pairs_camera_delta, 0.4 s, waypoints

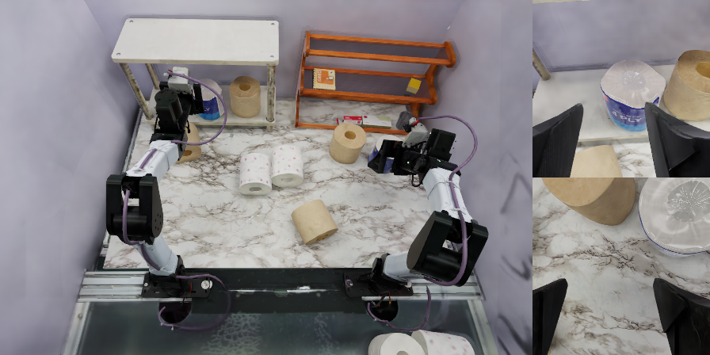R 377 -45 963, -31 -30 90, 94 2 33, 90. L -246 -271 957, 5 -83 55, 100 6 0, 64. Camera 958, 0 -49 -87

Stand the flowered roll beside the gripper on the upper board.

R: position x=+0 y=+0 z=+0 rotation rx=+0.1 ry=+0.0 rz=-0.1 | L: position x=+85 y=+101 z=-47 rotation rx=+8.1 ry=-12.8 rz=+30.9 grip=-1
